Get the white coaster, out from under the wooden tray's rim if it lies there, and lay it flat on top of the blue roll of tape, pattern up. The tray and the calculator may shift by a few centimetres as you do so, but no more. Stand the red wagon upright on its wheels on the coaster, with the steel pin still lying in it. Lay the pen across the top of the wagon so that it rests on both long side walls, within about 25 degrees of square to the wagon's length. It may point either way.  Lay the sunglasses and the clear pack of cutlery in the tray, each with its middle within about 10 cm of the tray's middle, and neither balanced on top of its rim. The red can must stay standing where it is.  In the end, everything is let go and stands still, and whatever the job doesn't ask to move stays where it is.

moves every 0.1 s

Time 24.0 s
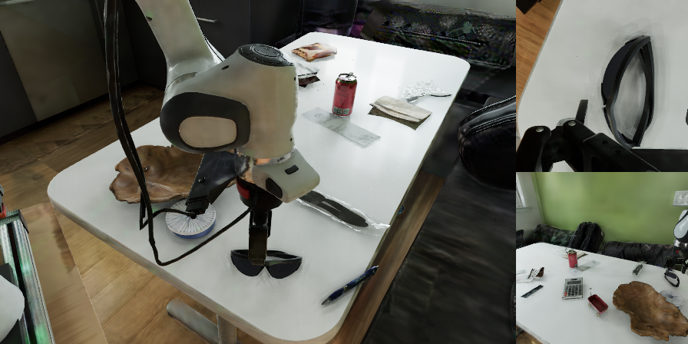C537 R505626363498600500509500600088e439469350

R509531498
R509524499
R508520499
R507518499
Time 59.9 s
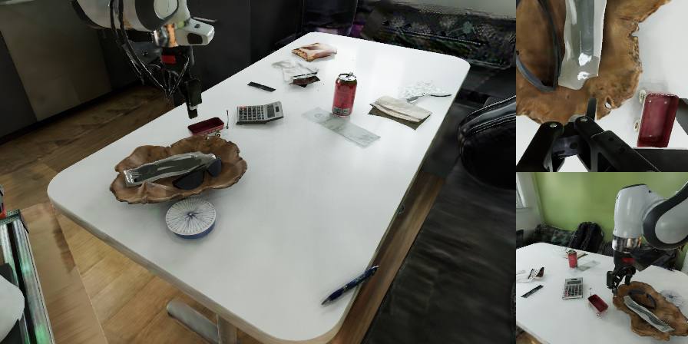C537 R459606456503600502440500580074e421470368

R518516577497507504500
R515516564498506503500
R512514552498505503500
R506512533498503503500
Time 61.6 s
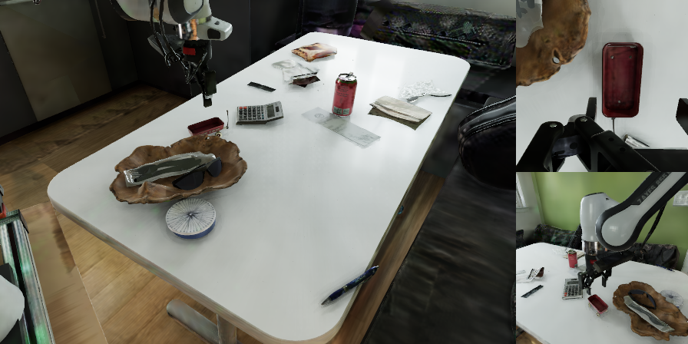C537 R464610477500600500445499584074e426484382

hold
hold
hold
hold
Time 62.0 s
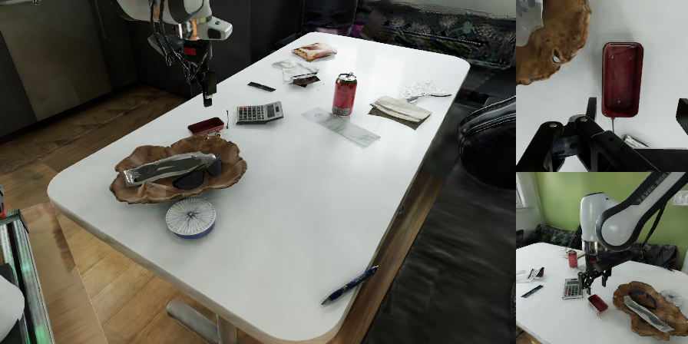C537 R464610477500600501445499583074e426484383

hold
R501508498
R502518497
R503531496
R504543497
R503546500
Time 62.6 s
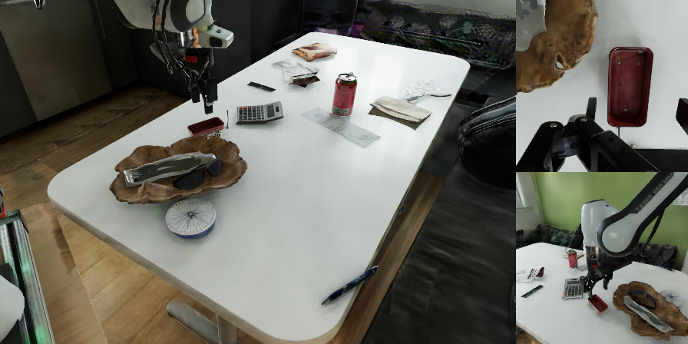C537 R465617475499600499445501583074e427486384

R503543502
R503535504
R503528506
R503522508
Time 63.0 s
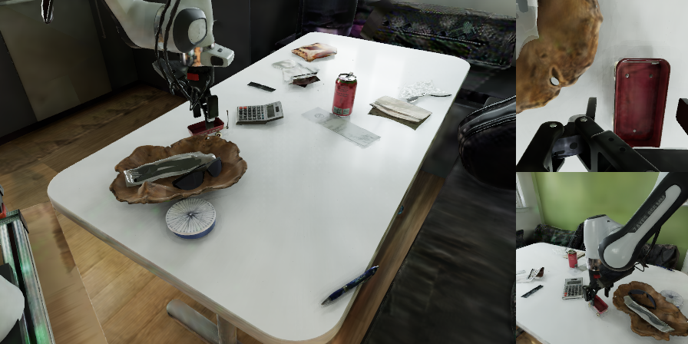C537 R465626474499600498445501583074e429491387

R503519508
R503519508
R503520508
R503518508
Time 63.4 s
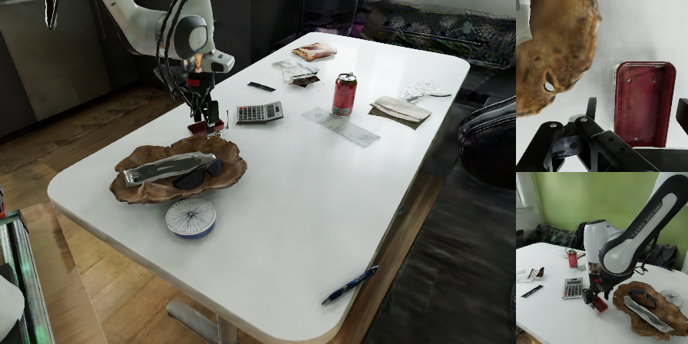C537 R464630474499600498445501583074e429493388

R503516507
R503510507
R503506507
R503504507502499498482
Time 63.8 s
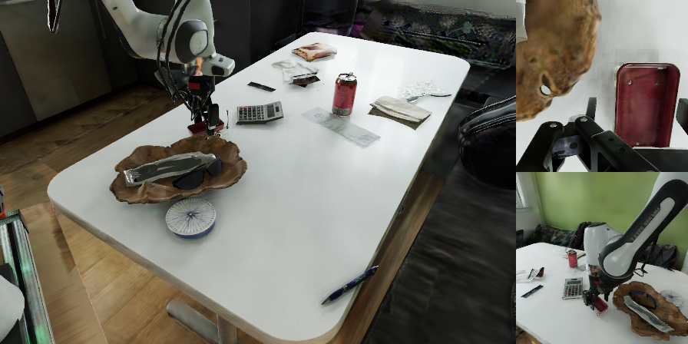C537 R465632475499600499445500583073e430494389

R503504507502499499482
R503504506502499499486
R502505505
R502505505
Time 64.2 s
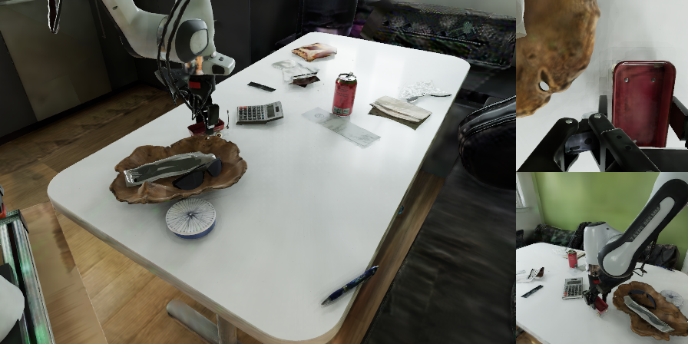C537 R465631475499600499444500583057e430494389

R502506504
R502505504
R501503503
R501501502
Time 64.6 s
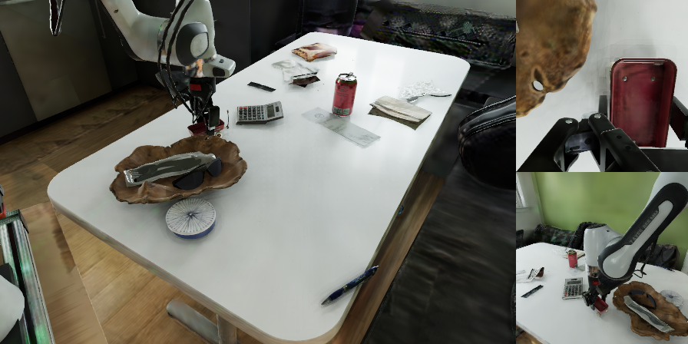C537 R465633476499600500444499583057e430495390

hold
hold
R500499499500500499478
R500499499500500499478
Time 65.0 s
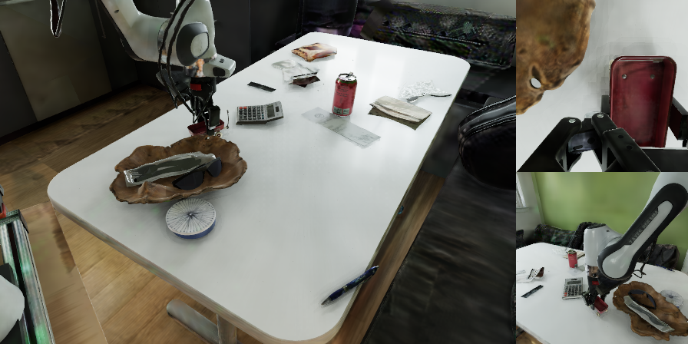C537 R465633477499600501444499583052e430496390

R500499498499500499482
R499500498499500500484
R499500498499500500484
R499500498499500500484
R499500498
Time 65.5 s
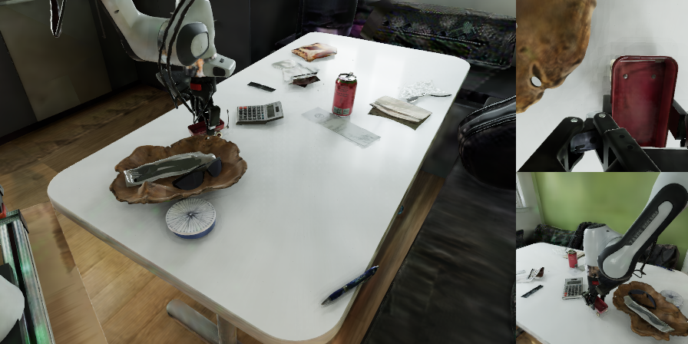C537 R466633477500600501444499583051e430496390

R499500498
R499500498
R499500498
R499500498
R499500498
R499500498
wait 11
R500490500
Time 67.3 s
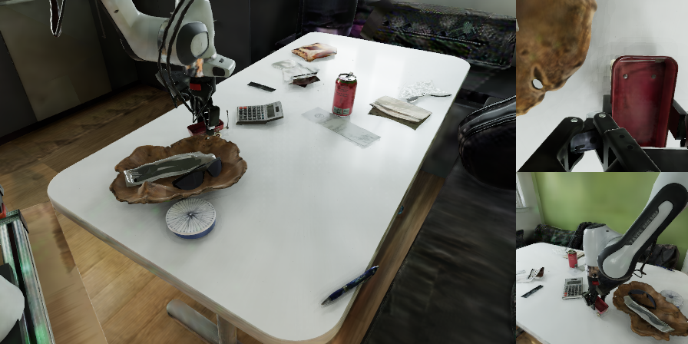C537 R465633476500600500444500583051e430495390

R500480500
R500461501
R501443502
R500430498
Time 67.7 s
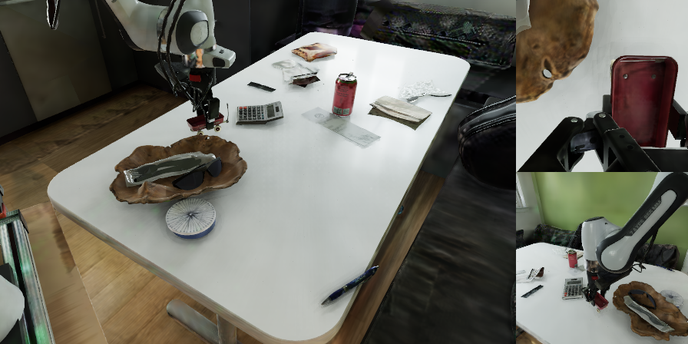C537 R466625476500600498444501583051e429491387

R499424493
R498438468502502500490
R498454445502504500490
R498473425502506500490
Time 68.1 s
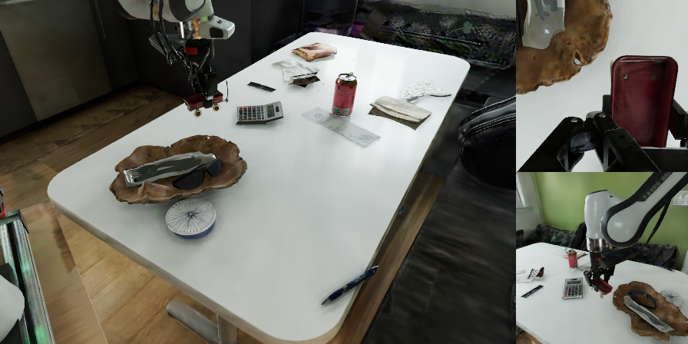C537 R467608469500600498445502584051e426480379

R499484415502507500490
R498490414504508500490
R497491415504509500490
R496491417505509500490
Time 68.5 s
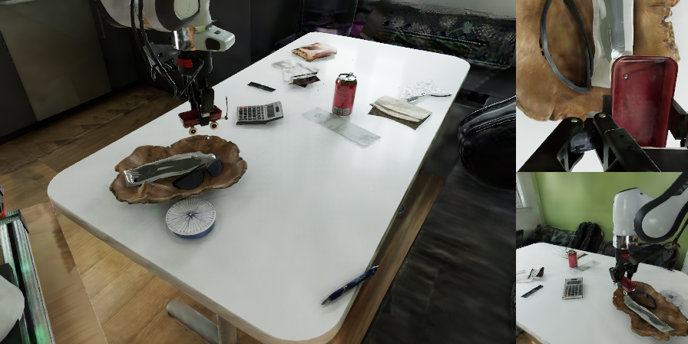C537 R468608444500600495452504587051e423470366

R496490419506510500490
R497489421506510500490
R497489422506510500490
R498489423507509499490
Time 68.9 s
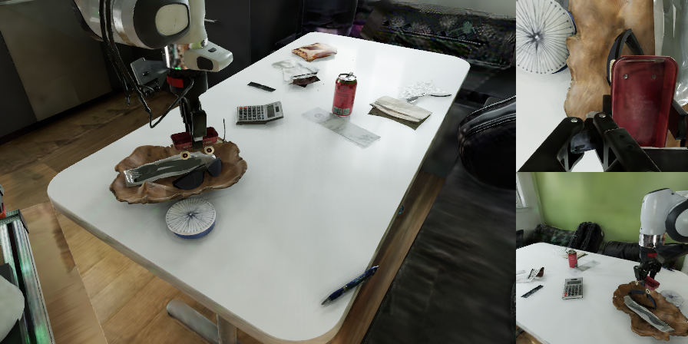C537 R468608420499600494461505592051e419462354

R499491424507509499490
R499498428507507499490
R500504433507506499490
R501512449507505498490
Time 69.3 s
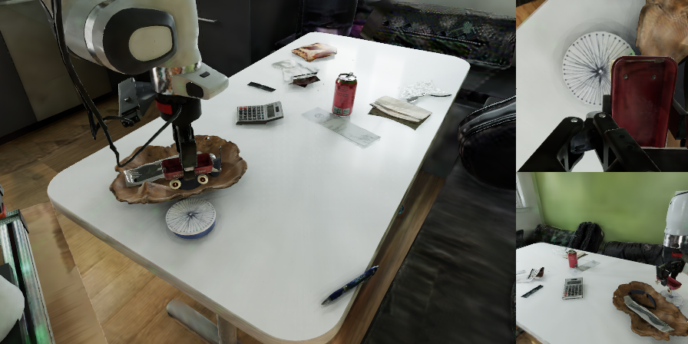C537 R467610397498600495469504595051e416458343

R502519463506504498490
R503521481506502498490
R505522493505501498490
R507521500505500498490
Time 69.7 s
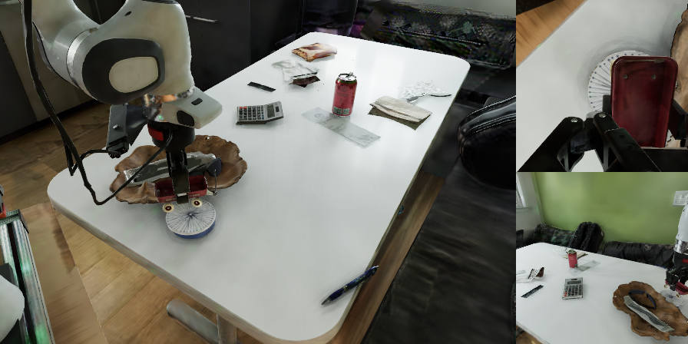C537 R465616388498600497472502596051e417459343

R509520503504500498490
R510518505504499498490
R510516506504499498490
R510514507504499498490
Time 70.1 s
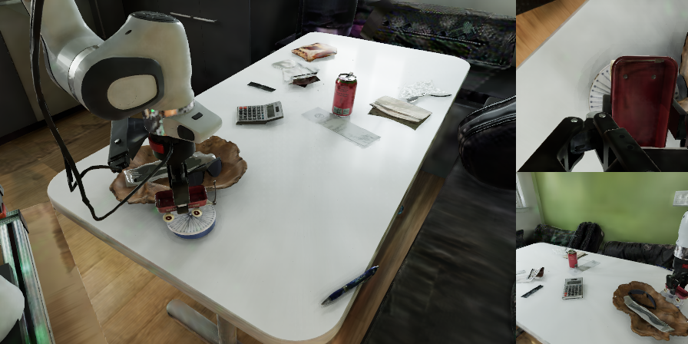C537 R465621387498600497473502596051e421461348

R511513507503499498490
R512509507503499497490
R513505508503499497490
R513502509504499497490
